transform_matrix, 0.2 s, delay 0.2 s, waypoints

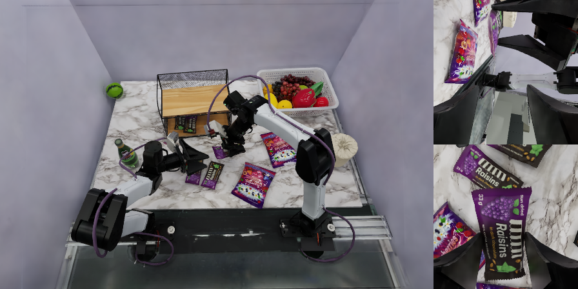R 283 -8 129, -21 53 -82, 96 29 -5, 52. L 224 86 151, 40 -90 -19, 12 -15 98, 61. Camera -180 47 954, 51 -1 -86, -2 -100 0
right matrix: -0.209 0.956 -0.207 0.283 0.797 0.289 0.530 -0.008 0.567 -0.054 -0.822 0.129; gripper: 0.052
left matrix: 0.909 0.124 0.398 0.224 0.414 -0.151 -0.898 0.086 -0.051 0.981 -0.189 0.151; gripper: 0.061

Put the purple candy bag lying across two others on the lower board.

right matrix: -0.320 0.916 -0.243 0.266 0.735 0.402 0.546 -0.007 0.598 -0.004 -0.802 0.146; gripper: 0.047
left matrix: 0.911 0.101 0.401 0.233 0.413 -0.180 -0.893 0.079 -0.018 0.978 -0.206 0.159; gripper: 0.062
